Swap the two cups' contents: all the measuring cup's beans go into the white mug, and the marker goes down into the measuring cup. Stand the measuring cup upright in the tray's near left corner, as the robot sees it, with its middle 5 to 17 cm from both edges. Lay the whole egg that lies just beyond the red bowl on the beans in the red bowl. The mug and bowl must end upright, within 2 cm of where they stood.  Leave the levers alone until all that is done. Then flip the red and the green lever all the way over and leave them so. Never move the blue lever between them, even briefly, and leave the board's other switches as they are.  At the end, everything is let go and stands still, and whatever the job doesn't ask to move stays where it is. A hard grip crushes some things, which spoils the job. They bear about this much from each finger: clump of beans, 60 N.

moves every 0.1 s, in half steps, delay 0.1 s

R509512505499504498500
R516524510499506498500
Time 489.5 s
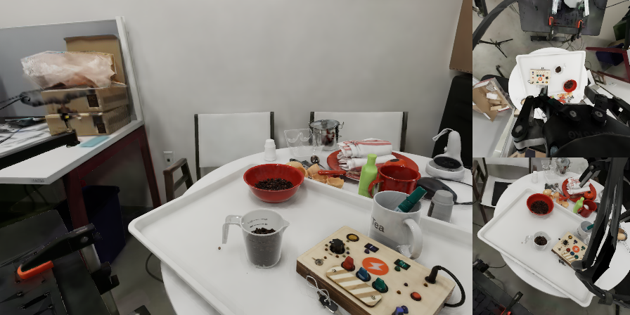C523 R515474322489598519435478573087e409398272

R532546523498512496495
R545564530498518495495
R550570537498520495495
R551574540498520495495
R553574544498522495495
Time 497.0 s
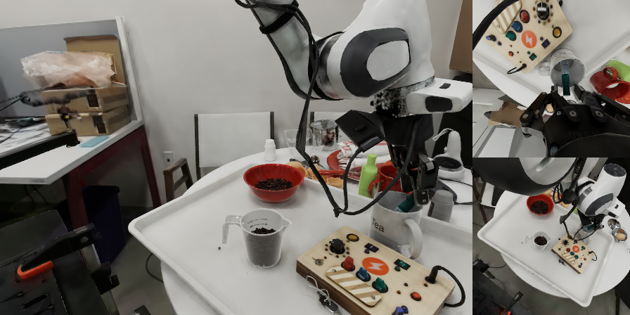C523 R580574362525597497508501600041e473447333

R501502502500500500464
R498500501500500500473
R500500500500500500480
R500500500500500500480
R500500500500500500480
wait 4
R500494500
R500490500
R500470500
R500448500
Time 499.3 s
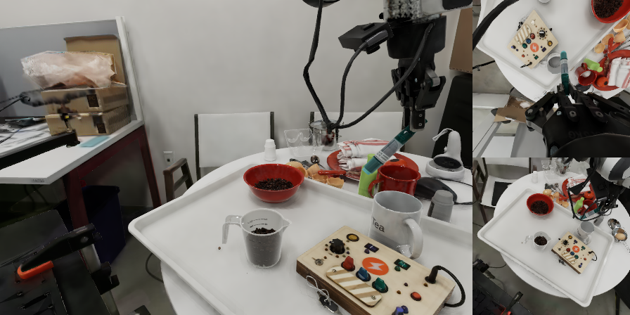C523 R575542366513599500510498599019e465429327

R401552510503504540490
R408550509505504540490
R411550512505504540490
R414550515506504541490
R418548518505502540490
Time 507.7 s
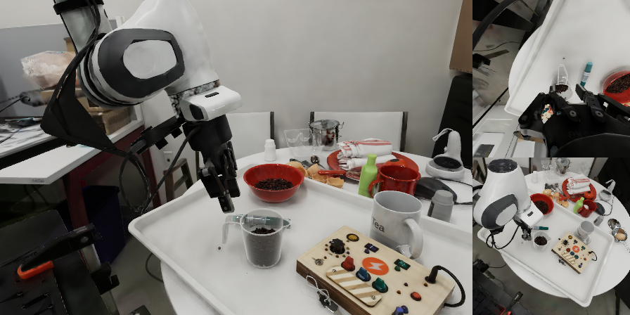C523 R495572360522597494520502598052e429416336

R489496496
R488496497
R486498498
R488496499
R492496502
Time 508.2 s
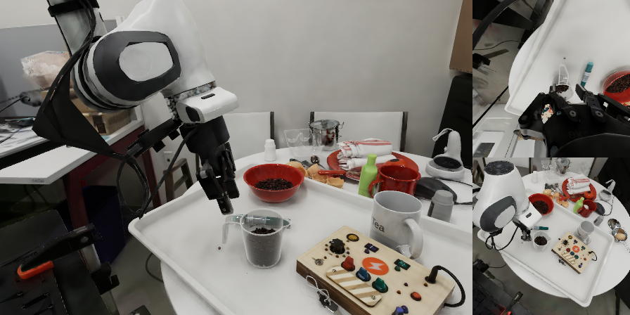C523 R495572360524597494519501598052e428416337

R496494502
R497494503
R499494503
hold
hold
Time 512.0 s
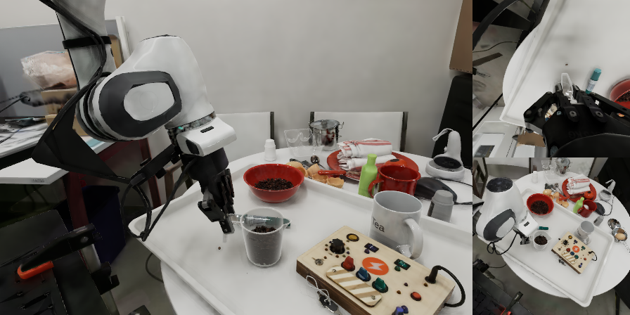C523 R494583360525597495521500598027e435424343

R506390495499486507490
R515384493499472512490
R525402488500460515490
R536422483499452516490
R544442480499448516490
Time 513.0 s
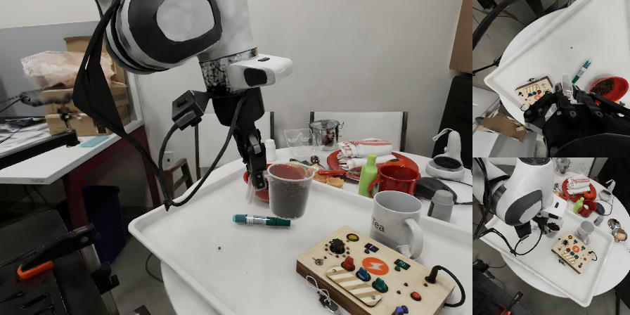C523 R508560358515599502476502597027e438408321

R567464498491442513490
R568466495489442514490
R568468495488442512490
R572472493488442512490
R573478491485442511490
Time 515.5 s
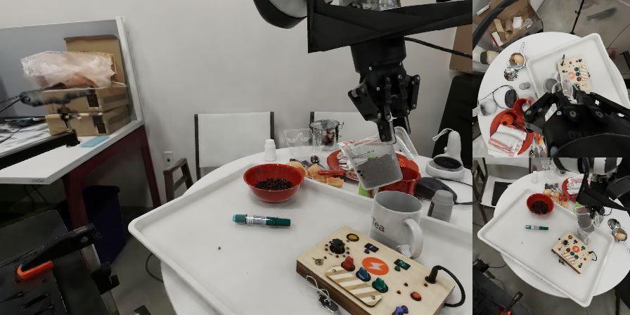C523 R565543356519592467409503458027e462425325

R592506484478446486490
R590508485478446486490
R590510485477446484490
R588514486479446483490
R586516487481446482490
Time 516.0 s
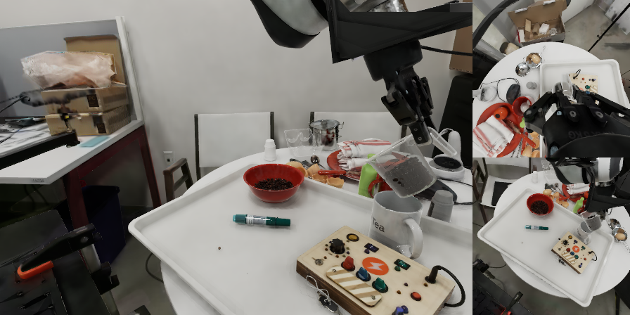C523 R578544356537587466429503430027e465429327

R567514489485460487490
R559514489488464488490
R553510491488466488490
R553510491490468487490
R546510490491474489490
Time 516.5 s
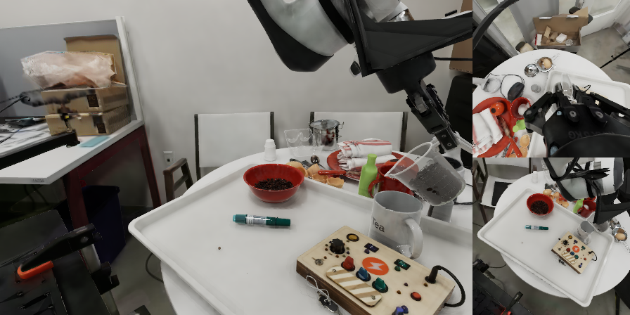C523 R588547355551581471448502415027e467432327

R540510491491476491490
R536510492492478493490
R537508494492480493490
R537508494492480493490
R539508493491480491490
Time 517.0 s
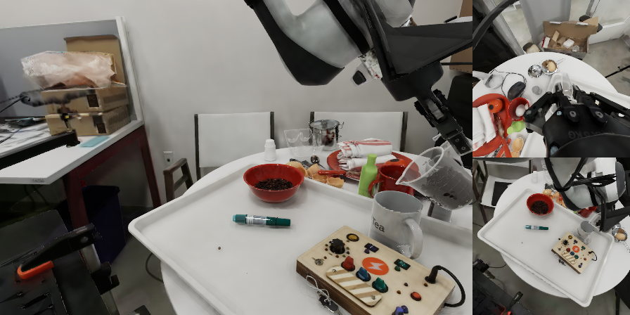C523 R592548355557578475459501409027e469434328

R534508493494484492490
R527506492495488494490
R522504494496492495490
R518502496496494495490
R518500496496496495490
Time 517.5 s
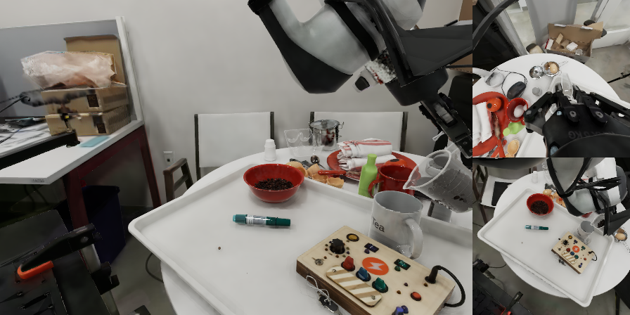C523 R594549355560577477464500407027e470436328

R517502494496496495490
R515502495
R512504497
R506502499
hold
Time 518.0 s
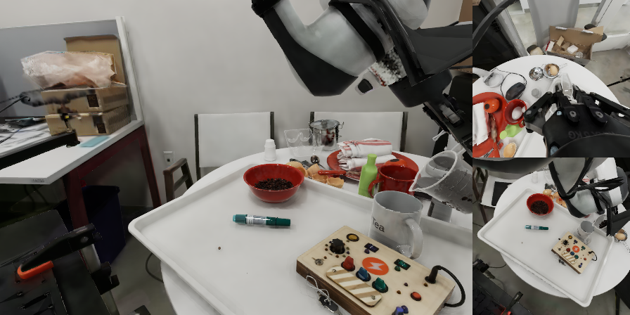C523 R596549354561575477466498406027e470437328

hold
hold
hold
hold
hold
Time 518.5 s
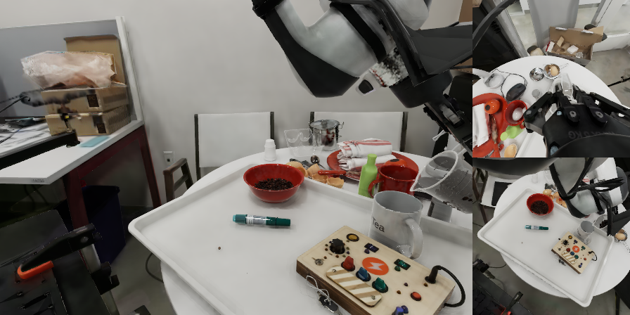C523 R596549354562575477466499406027e471438329

R496498500499500498490
R492498502498500495490
R486494504496500486490
R477494506493500479490
R465496510490500474490
R458496510489502472490
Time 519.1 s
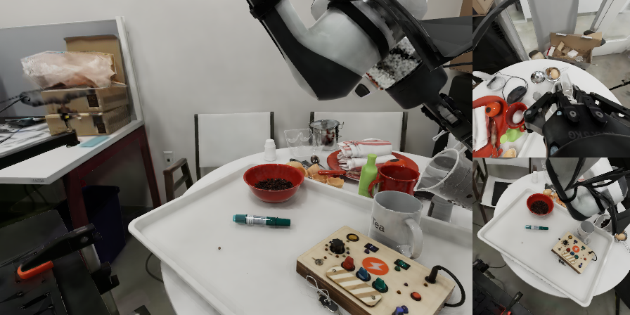C523 R596548355568569476466500406027e468438333

R457496511488502468490
R459496508487502466490
R459496506485502463490
R460494505485502458490
R465492501483504459490
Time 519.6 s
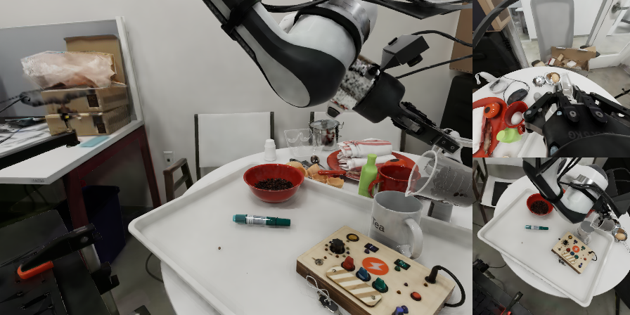C523 R589548358580553472467500406027e455444347

R471488500483504459490
R475486498485504463490
R479484497486502465490
R480482494486502465490
R478480495486504465490
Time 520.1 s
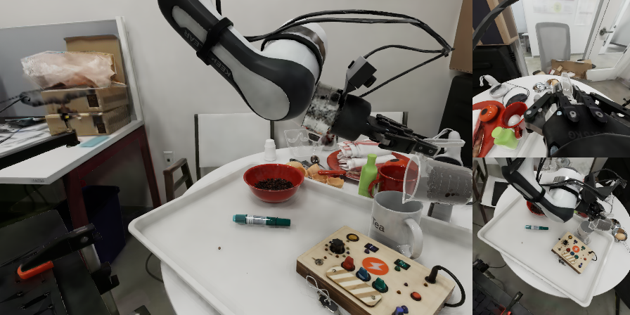C523 R584549360589532469467500406027e443454358

R476480496487504466490
R474480496489502466490
R474480496489502466490
R473478495489504466490
R472478495486504465490
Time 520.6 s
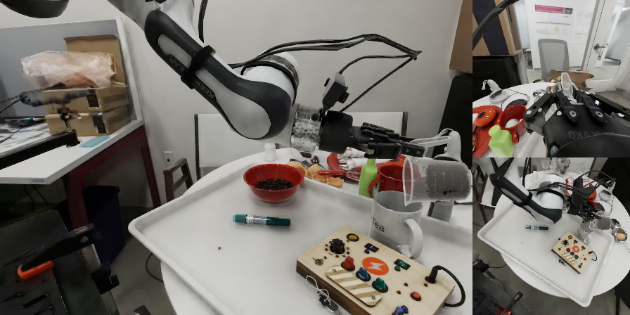C523 R580549362594514468467500405027e436463363

R470480496488504464490
R470486496489506466490
R471488498489506467490
R475490498490506469490
R481490498493506475490
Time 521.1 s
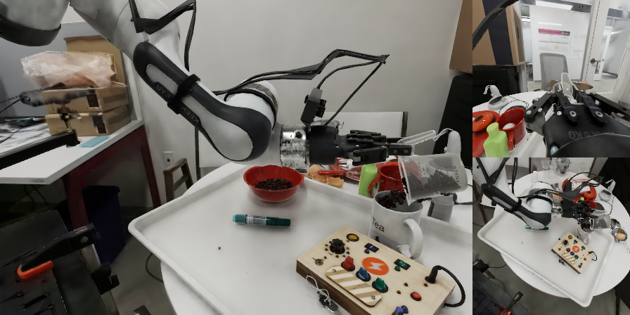C523 R575548363595494468468499405027e429472366

R483490497494506477490
R480490496495506474490
R479490497495506474490
R480492496495506480490e500524500
R484492494498506486490e502512499
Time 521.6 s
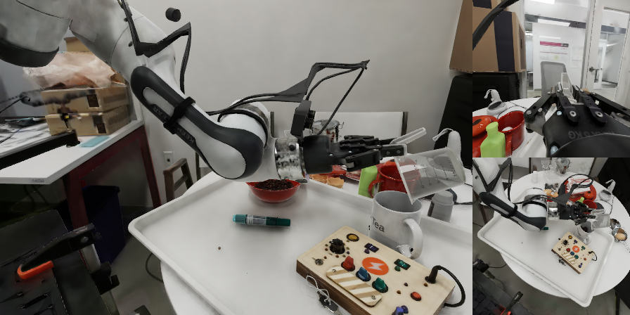C523 R573548364593481469468499405027e427479366

R489490490500506491490
R495488489501506493490
R495486489499508494490
R495488489499508494490
R495492489501506497490
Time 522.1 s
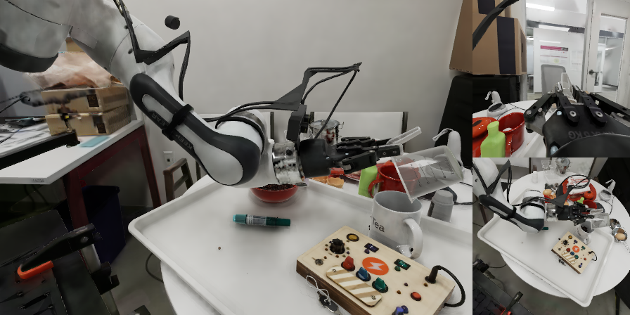C523 R572548364592477470469499405027e427481366

R498498490502506499490
R498500492
R498500495
hold
hold
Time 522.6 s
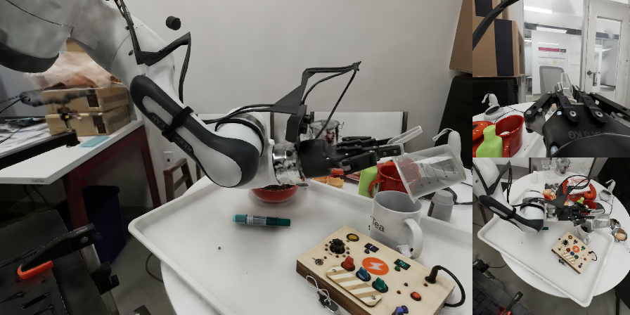C523 R571547363591475467467501406027e427481366

hold
hold
hold
hold
R499496498501502506490
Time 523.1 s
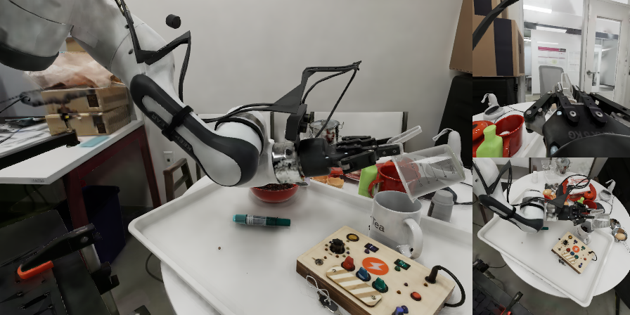C523 R571547363591476467466500406027e427480366

R497494497502502510490
R492486497509504524490
R488482497515506537490
R480476494519508546490
R473470493522510552490
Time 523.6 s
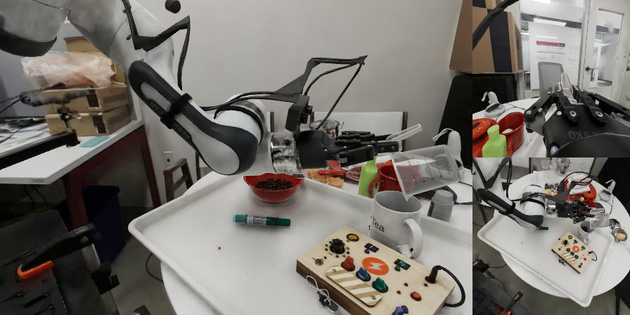C523 R571546364592485464464500407027e428473366

R458474491523512555490
R446482487526514556490
R426494488528516556490
R409506489529516555490
R399514491529516553490
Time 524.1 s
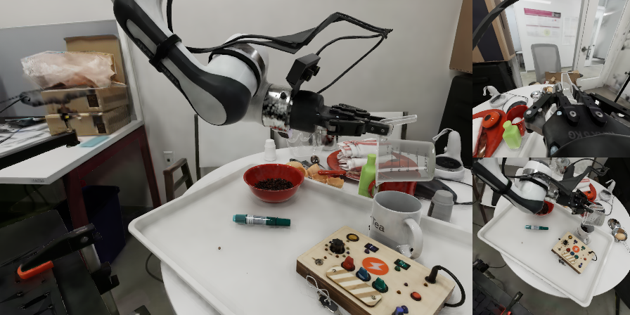C523 R565540365588518456455502411027e429448360

R394516494529516553490
R394516494530516552490
R395516496530516552490
R395518496531518549490
R395522496533518549490
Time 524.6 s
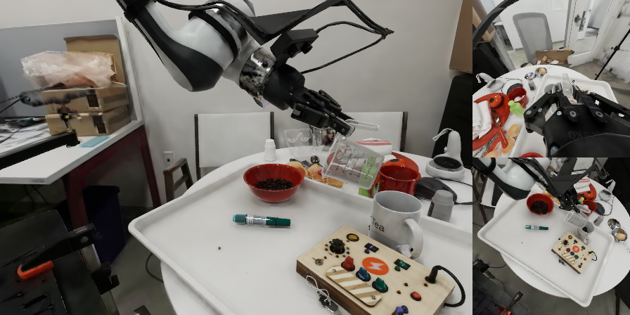C523 R549540366572550452444502417027e431428348

R392528495534518546490
R392532495535518543490
R390538495536520541490
R388544496537520538490
R418536494527514525490
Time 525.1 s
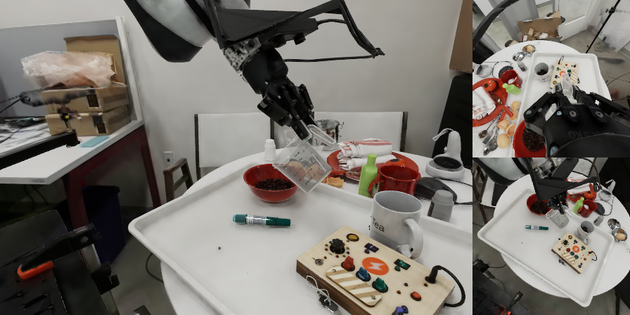C523 R531543368548576457432502426027e434416336

R420540493527516525490
R414544495530518526490
R431540494524514520490
R427542494527516521490
R416544494531518523490
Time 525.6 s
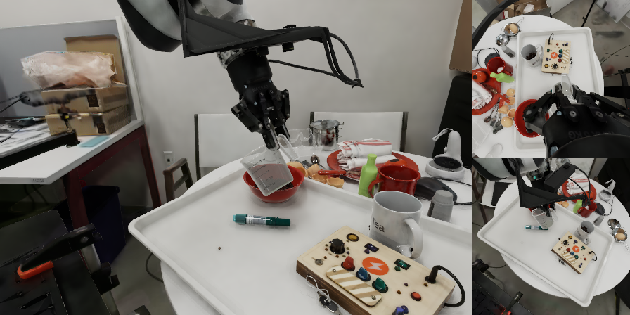C523 R518548369531589467425502434027e435411328

R430540492524514520490
R426542492525516521490
R420546493530520522490
R434540491524516518490
R431546488525518517490
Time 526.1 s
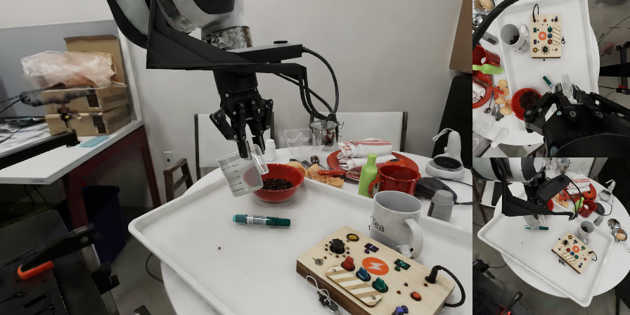C523 R505553371515597480418501443027e436409323

R424550488530522517490
R435546488526518514490
R433550484526520512490
R432554485527522512490
R433554484527522512490
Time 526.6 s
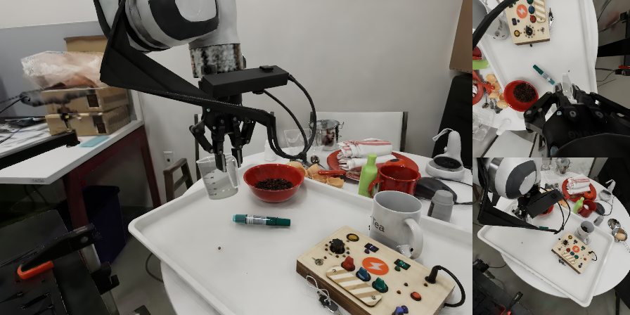C523 R493559373502600496412500453027e438408320

R438554480525520511490
R450550477519518507490
R459548477516518506490
R465550476513516505490
R467552476511514504490
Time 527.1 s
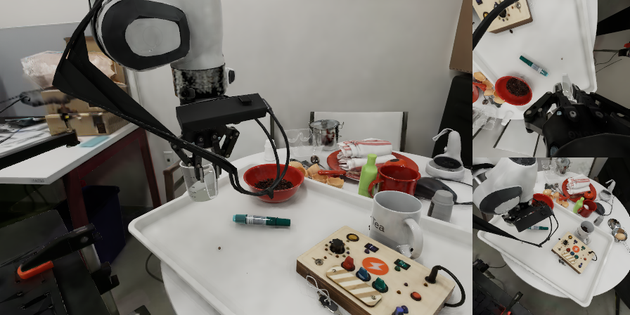C523 R482564374495599514407500462027e442408318

R471560476508514503490
R471564476506512504490
R474574477504512505490
R477578478502510504490
R480576476500510504490
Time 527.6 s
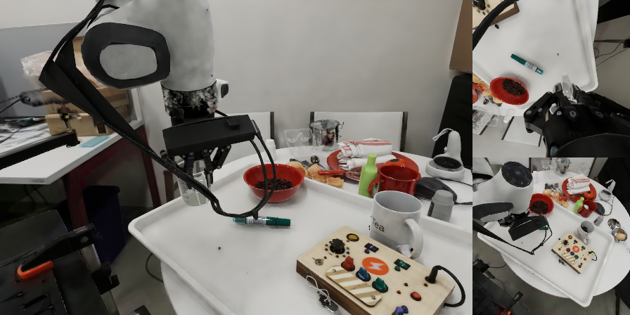C523 R478569374493597523405501467027e451412315

R482568480499508503490
R486562484499506503490
R490556487498506501490
R492552488496506502490
R492552488496504502490
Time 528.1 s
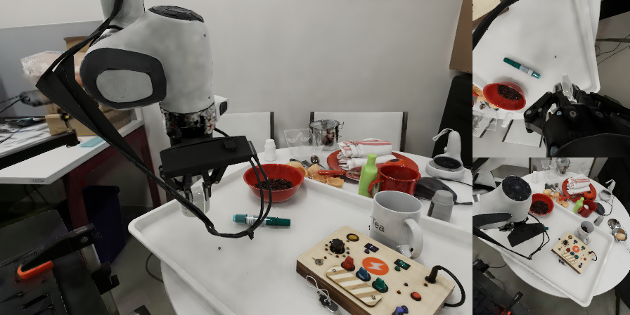C523 R476576373492597524405500469027e460417315

R492552488
R493552485
R493548484
R493542484
R493538484
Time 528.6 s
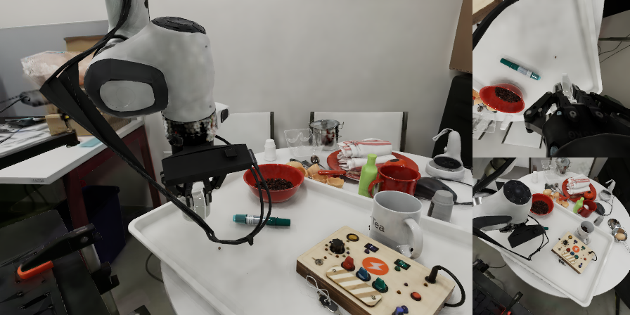C523 R476579374492597525405500469027e463420316

R493534484
R493532484
R493532484
R493528484
R496522486
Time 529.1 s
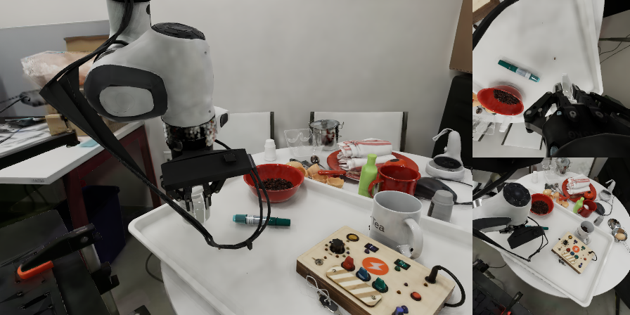C523 R475581373492597524405500470027e465422316

R499512494
hold
R502496504
R502494504
R499494503
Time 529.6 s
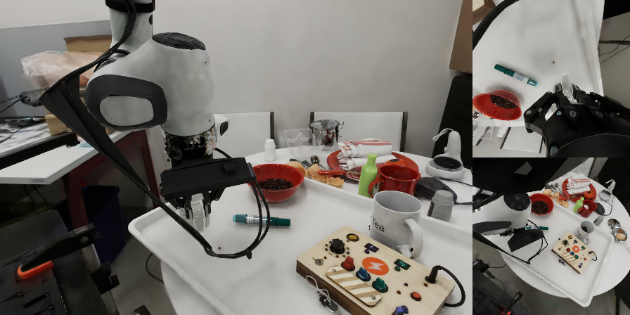C523 R475584372492597523405499470027e467424317

R498496501
R499496498
R501496497
R501494497
R501494497
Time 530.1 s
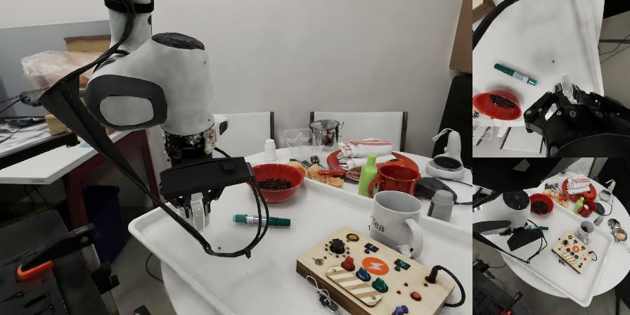C523 R475584372492597523404499471027e467424318

R499496498
R498496496
R497498497
R496500495
R496500495
R496500495
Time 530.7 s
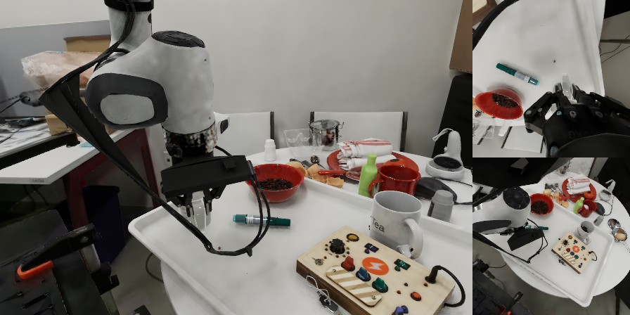C523 R476583372493597523404500471027e466424318

R497500497
hold
hold
hold
hold
R500500500500500500525
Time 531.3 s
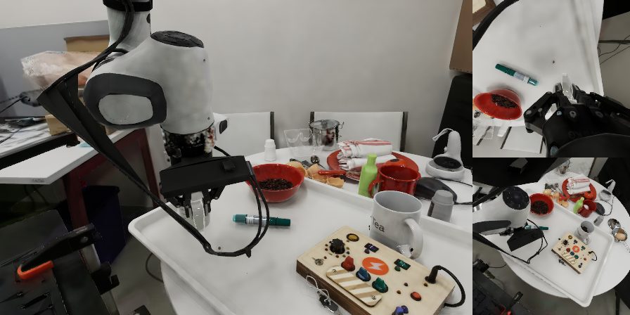C523 R475583372492597523404499471027e466424318

R500500500500500500525
R500500500500500500525
R500500500500500500518
R498500501500500500510
hold
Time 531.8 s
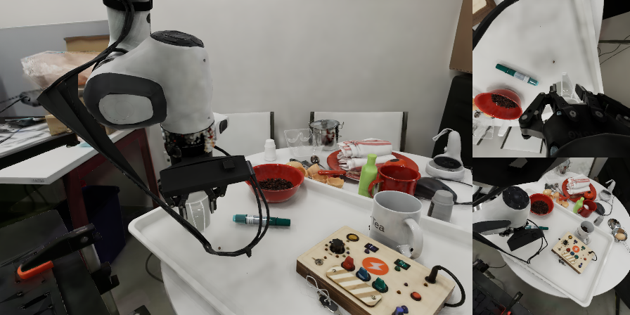C523 R475583372493597523404500471052e466423317

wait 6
R500488500
R500478500
R503448501498504501500
R504424500497506503500
R513426500494516505500
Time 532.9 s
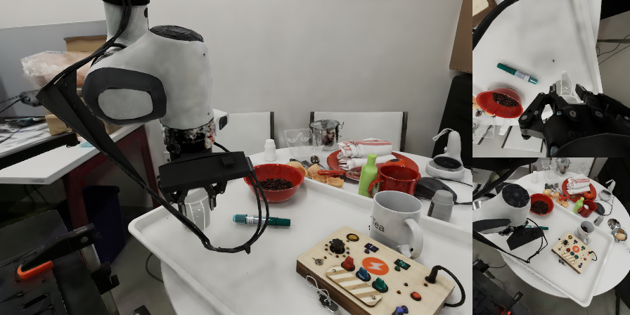C523 R475581372492597523404499472052e463421317

R522436501490526507500
R529456500487534510500
R530474504486540513500
R537488509485542516500
R545498512485546516500
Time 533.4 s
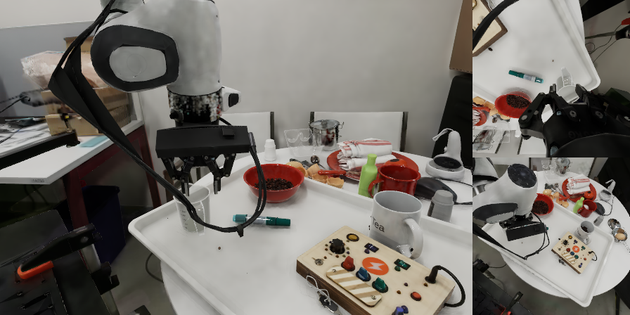C523 R479571372490598517401492490052e449412318

R550504512483546516500
R551508514483548516500
R551512514482548517500
R551516516482546517500
R551522516482546517500
